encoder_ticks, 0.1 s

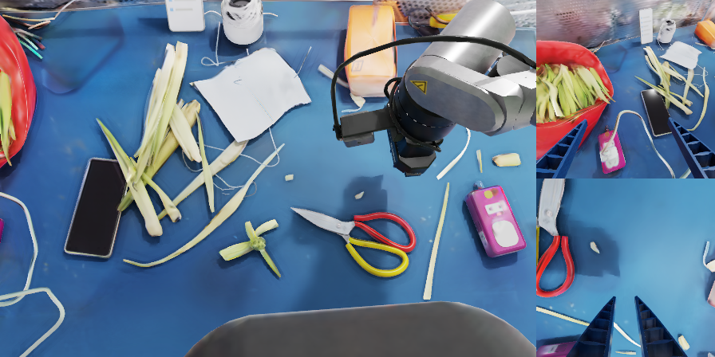R joints -81 -62 81 -87 90 -73 44, 424 -229 60, 0 0 -100, 100 2 0, 23. L joints 17 50 54 -122 -86 -78 -67, 334 413 245, 74 -31 -60, -37 -93 3, 101. Camera 134 3 779, 35 -3 -94, -7 -100 0
1123,1347,2964,1064,3074,1212,2549,23,2246,2622,2662,664,1066,1161,1291,101

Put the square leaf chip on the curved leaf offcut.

1088,1448,2968,1078,3090,1194,2625,22,2246,2622,2662,664,1066,1161,1291,101
